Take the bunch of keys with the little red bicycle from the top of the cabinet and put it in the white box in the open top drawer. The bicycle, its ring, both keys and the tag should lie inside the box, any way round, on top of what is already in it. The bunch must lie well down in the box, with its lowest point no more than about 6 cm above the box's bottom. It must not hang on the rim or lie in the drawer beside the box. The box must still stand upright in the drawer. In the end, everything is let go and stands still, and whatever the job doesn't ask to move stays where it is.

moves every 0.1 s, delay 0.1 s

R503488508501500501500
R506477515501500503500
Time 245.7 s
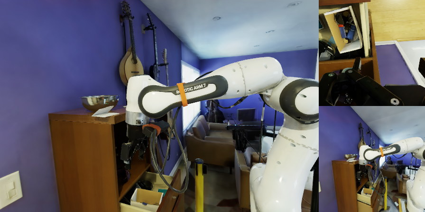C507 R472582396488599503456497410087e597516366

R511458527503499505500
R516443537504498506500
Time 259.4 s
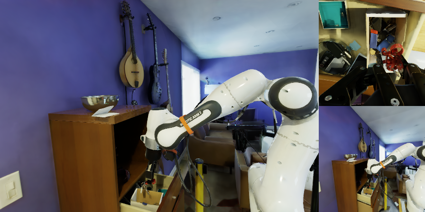C507 R484617424484599506479502402027e599516373

R489499498499499504490
R489496498499499504490
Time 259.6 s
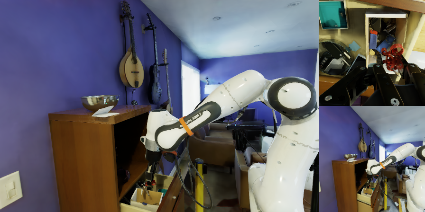C507 R484618423484598506479502402027e598516373

R489494499498499504490
R490491500498499504490
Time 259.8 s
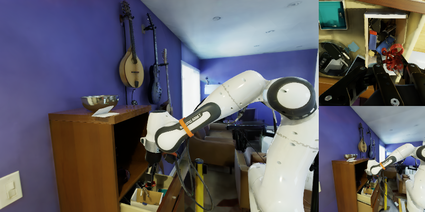C507 R484619423484598506480502402027e598516373

R490490500498499504490
R490490501499499504490
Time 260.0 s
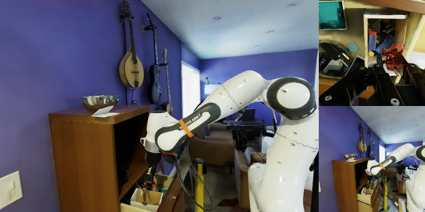C507 R484619423484599506479502402027e598516373

R490490501499499504490
R491491501499499503490
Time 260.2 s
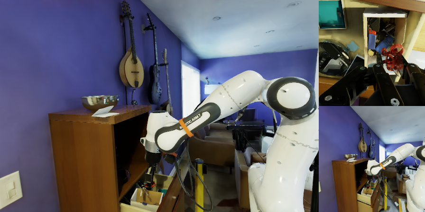C507 R483618423482598505479502402027e598516373

R494492501
R496493501
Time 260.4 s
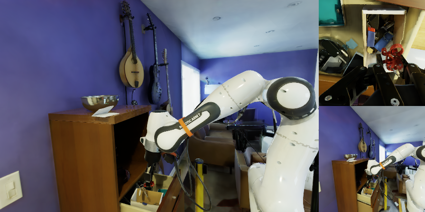C507 R482617423481598505480501402027e598516373

R498496501
R500498501
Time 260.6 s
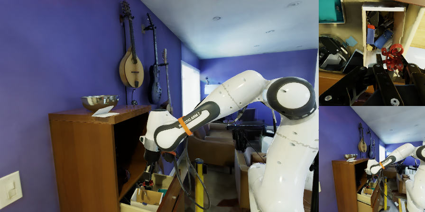C507 R481616423480598505480501402027e598516373

hold
hold
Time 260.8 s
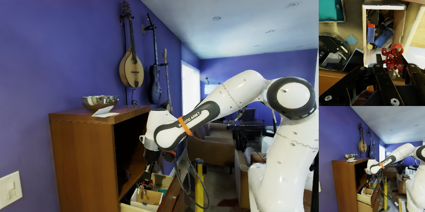C507 R481616423480598505480501402027e598516373

hold
hold
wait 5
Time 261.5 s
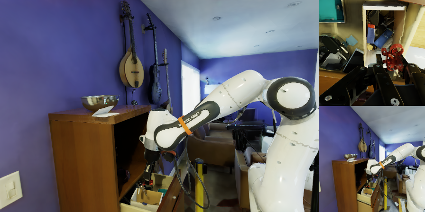C507 R482616423480598505480500402027e598516374

hold
R499509502
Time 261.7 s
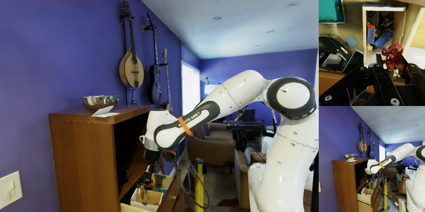C507 R482617423480598504480500402027e598516374

R498518503500501500490
R498530503500502501490
R497539503500503501490
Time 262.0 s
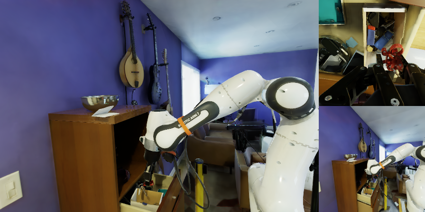C507 R482619423482598504480500402027e596516374

R497545502501503502490
R498546501501502502490
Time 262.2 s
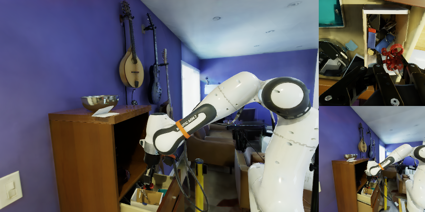C507 R482625424482598504479500402027e593515375

R498535501501502502490
R498530500501501503490
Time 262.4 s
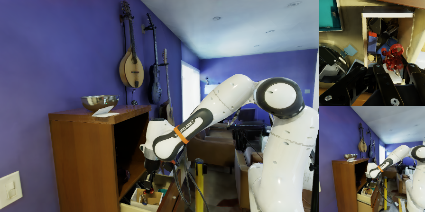C507 R482631424483598504478500402027e590515376

R498525501501501503490
R498523500501501503490
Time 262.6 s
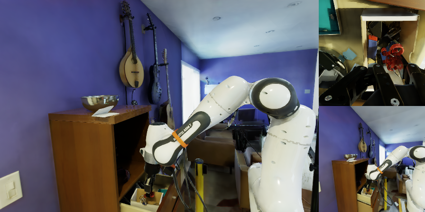C507 R482634424483598504478500402027e588516377

R499521500501501503490
R498515499501500503490
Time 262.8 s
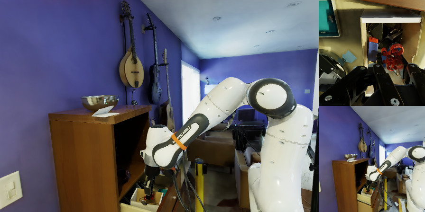C507 R482637424483598504477500403027e586516377

R499513499501500503490
R499512499501500503490
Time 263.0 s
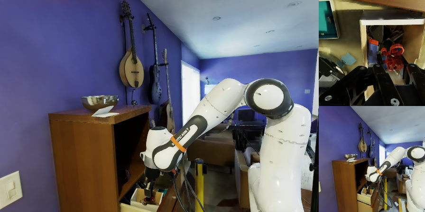C507 R482638424483598504477500403027e585516378

R499513499501500503490
R499514499501500503490
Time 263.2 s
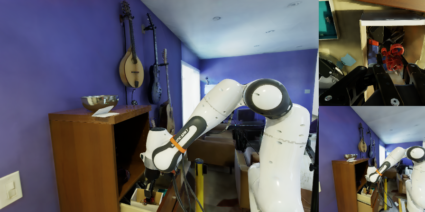C507 R482640424483598504477500403027e584516378

R499515498501500503490
R499513498501500503490
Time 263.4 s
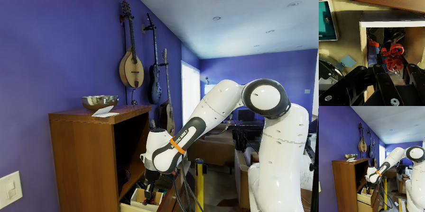C507 R482641424483598504477500403027e583516378

R499510498501500503490
R499507498501500503490
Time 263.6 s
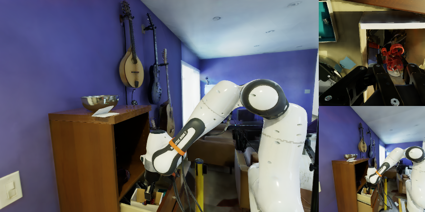C507 R482643424483598504477500403027e582516379

R499504498501500503490
R499503498501500503490
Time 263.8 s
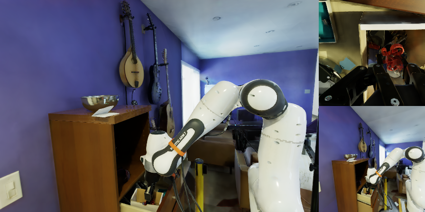C507 R481643424483598504477500403027e581516379

R500503498501500503490
R501502498
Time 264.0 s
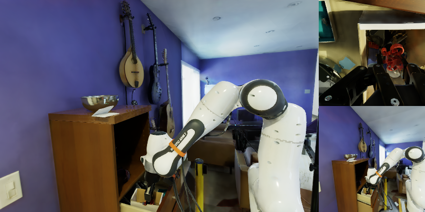C507 R481643424481598505477500403027e581516379

hold
hold
